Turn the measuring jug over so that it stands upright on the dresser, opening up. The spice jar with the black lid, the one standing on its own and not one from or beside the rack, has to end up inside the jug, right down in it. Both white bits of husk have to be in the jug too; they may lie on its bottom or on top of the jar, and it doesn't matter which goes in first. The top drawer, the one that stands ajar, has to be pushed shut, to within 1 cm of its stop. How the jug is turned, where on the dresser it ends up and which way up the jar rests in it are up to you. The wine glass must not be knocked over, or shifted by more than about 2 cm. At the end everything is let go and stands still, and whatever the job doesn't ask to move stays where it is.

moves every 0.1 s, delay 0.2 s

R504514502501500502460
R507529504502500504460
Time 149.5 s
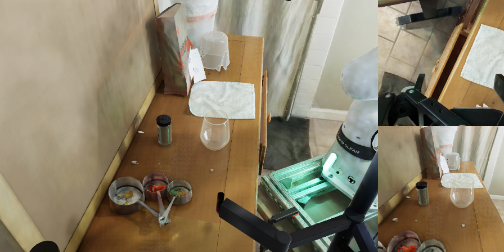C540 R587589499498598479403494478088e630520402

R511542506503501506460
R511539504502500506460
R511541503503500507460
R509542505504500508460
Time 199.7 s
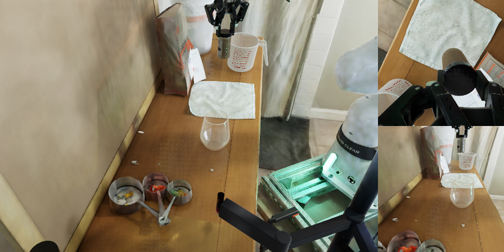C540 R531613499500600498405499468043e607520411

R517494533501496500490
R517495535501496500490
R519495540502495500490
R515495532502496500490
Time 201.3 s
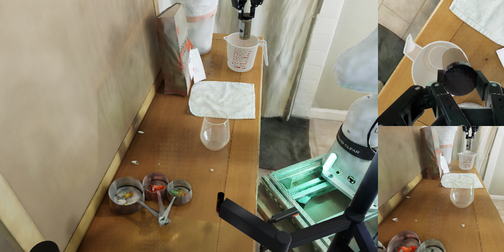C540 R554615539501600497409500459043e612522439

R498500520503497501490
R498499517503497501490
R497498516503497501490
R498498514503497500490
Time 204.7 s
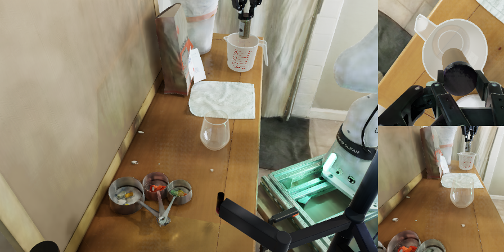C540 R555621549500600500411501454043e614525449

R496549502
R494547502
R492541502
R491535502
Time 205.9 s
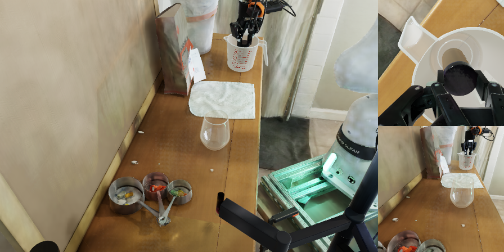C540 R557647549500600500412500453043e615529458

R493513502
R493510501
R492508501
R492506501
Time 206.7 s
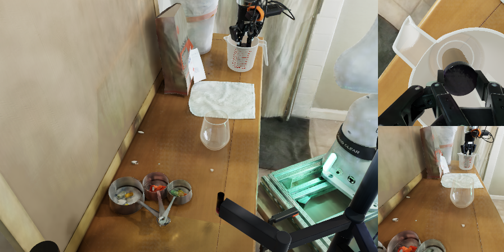C540 R556650548500600500412500453043e615530460

R497502504
R498500504
R499500502
hold
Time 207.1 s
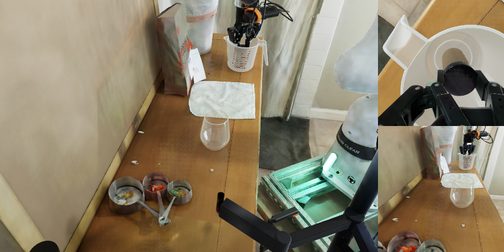C540 R555652549500600500411500455043e614531461

hold
hold
R501499498
R501499498
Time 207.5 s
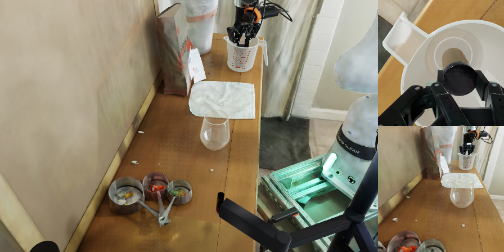C540 R554652549500600500411500455043e614531462

R501499498
R501499498
R501499498
R501499498
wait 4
R501500500500500500514
R501500500500500500513
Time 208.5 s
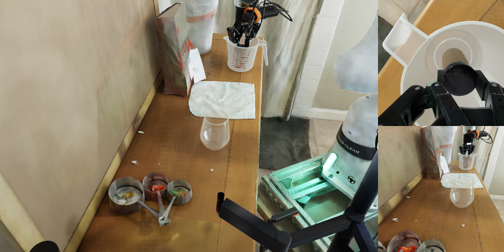C540 R555652549500600500411500455043e614531462

R501500500500500500513
R501499500500500500507
hold
hold
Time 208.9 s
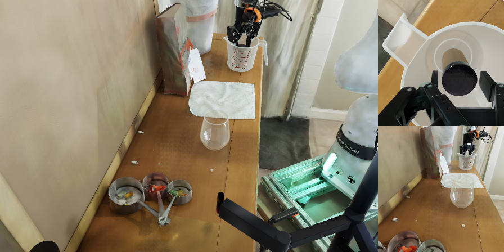C540 R555652549500600500411500455057e614531462

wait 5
R500489500
R501479500
R500468499500499500492
R498461497500499501492
R490454485500496502480
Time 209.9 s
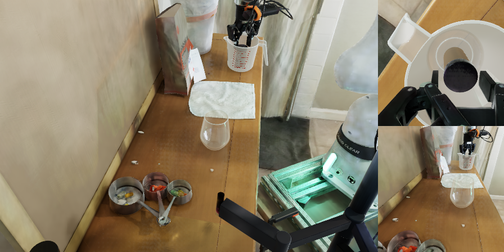C540 R555649550501600500411501455055e614530460

R483450473500495502487
R478459463500494502489
R476469458500494502500
R477481455500494502500
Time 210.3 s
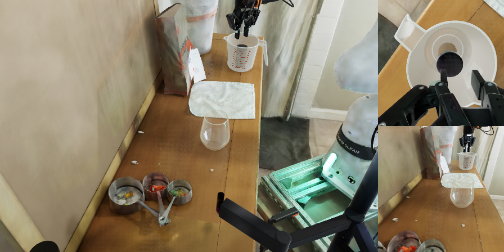C540 R552636547500600501411501454035e613527453

R485492464500495501500
R485497464501495501500
R483499463501495501500
R478499459501495502500
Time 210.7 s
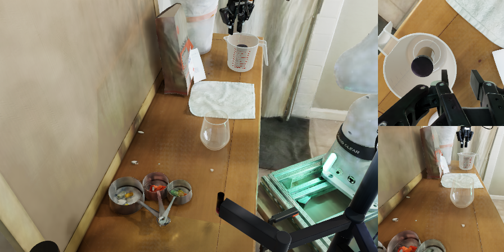C540 R544629536499600501413500450034e611523444

R482499467501496502500
R481500466502496502500
R479501466502496502500
R475502462502496503500
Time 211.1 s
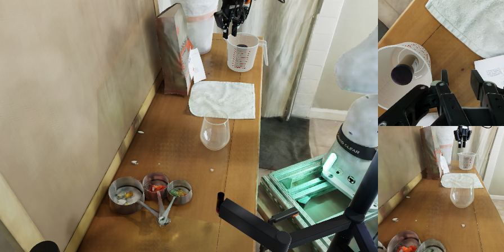C540 R538628526500600500416500446034e609522438

R479502469502497503500
R479503468503498503500
R478504467503498503500
R474505463503498503500
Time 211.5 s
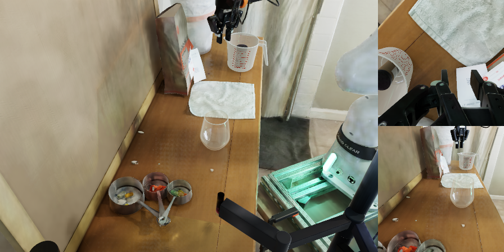C540 R532627516499600500418499442034e608521432

R479505470503499503500
R478505469503499503500
R477505468503499503500
R474506463503498503500
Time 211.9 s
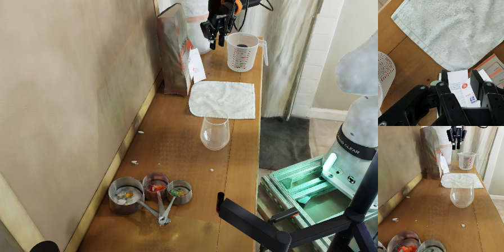C540 R525628506498600501421499439034e607520428

R478505470502499503500
R477506469502499503500
R476507468502499504500
R472508464502499504500
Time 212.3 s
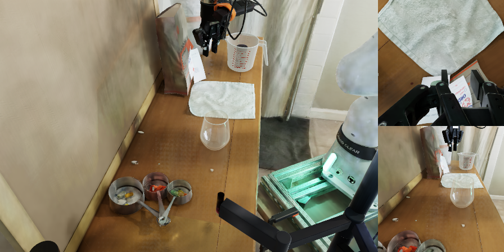C540 R519629496498600502423500437034e607520425

R477507470502499504500
R476508469502499503500
R475508468502499503500
R472509464502498504500
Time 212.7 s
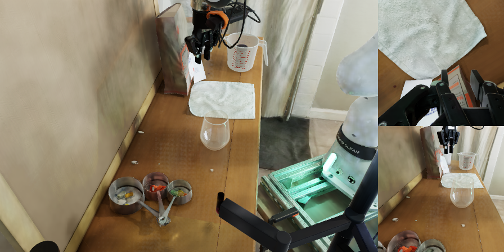C540 R512631486497600503425500434034e606520423

R476509471502498503500
R475511471502498503500
R473512470502498503500
R469514466502497504500
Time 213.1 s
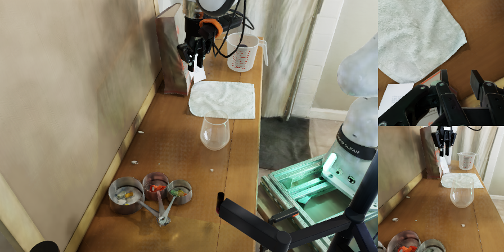C540 R506632476496600504426500432034e605520422

R473513471501498503500
R472513470500498503500
R470513468500497504500
R465514464500497504500
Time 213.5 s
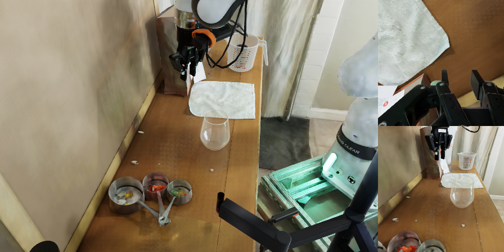C540 R500635467496600506428501430034e604520423

R468511470499498504500
R466511468499498504500
R464511467498497504500
R461513462498497504500
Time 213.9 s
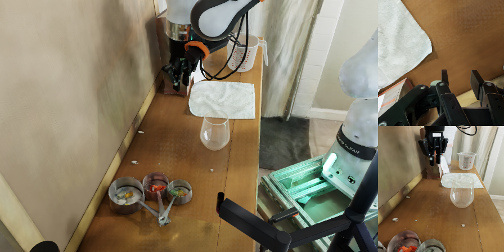C540 R495638458495600508431502428034e602521427

R466511468498498504500
R466513466498498504500
R465514466498498504500
R463516462498497504500
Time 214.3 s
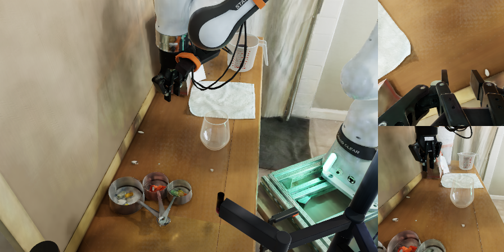C540 R488641449494599509433503426034e598523433

R467514468497498504500
R467516467497498504500
R466518467498498504500
R463520463498497504500
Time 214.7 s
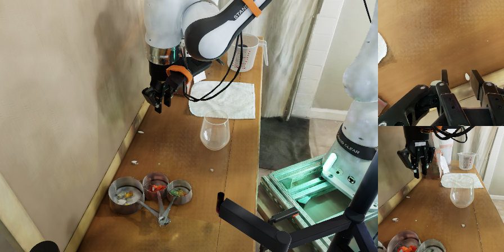C540 R482644440493599509436502423034e592526438

R468517468498498503500
R468519467497498503500
R468522468498498503500
R466525464498498502500
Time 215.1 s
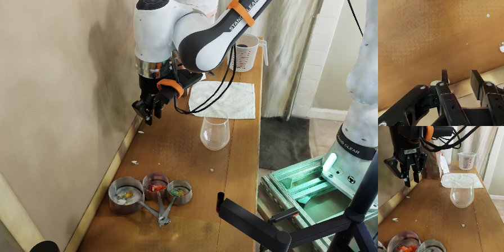C540 R475648431491599509439502421034e586530441

R471522469498499502500
R472525470498498502500
R475526475
R476526477499498502500
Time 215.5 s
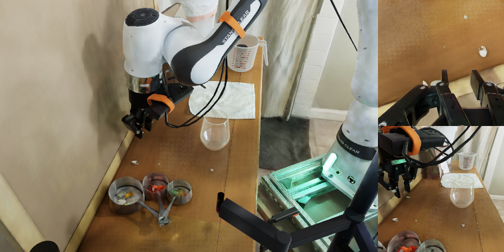C540 R469653422489599509441501419034e578535442

R478525479
R481521482
R484519487498500502500
R487518490499499502500
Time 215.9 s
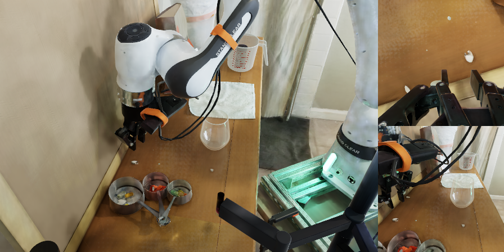C540 R464659417489599509443501418034e572540442

R489518492
R489517492
R490517491
R490516491498500502500
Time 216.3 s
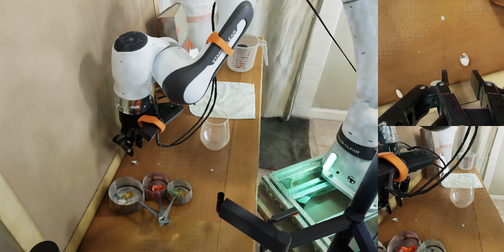C540 R463663415489599510445502417034e569542442

R490516491498500502500
R490514492498500503500
R491511493498500503500
R492509493498500502500
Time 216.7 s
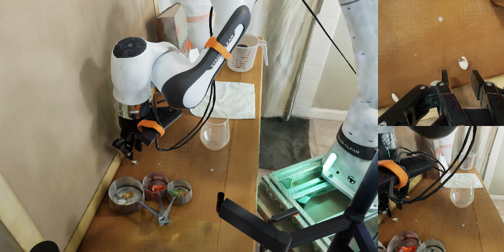C540 R462666415489599510445502416034e568544442

R492507494
R492507494
R493507494
R494507494
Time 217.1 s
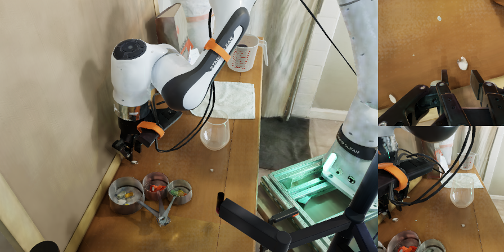C540 R462666414489599509445502416034e567545443

R496505496
R498503498
hold
hold
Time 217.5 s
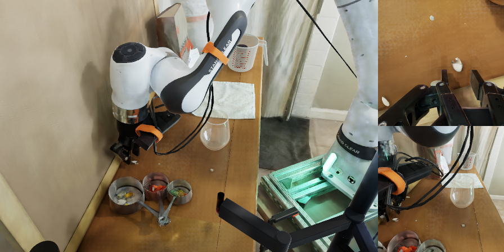C540 R460668413487599508446500416034e566546443

R500498501
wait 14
R502490500500497500500
R503481499500494500500
R503486499500493500500
R505493500500493499500
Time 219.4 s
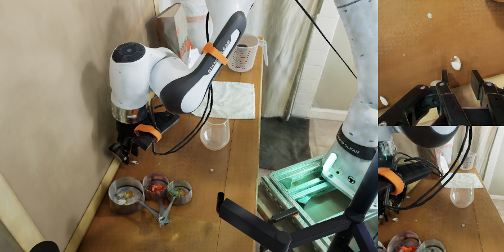C540 R459668413487599508446499416034e565546443

R508503502500494498500
R508509502499494498500
R507511502499494498500
R505512503499494499500
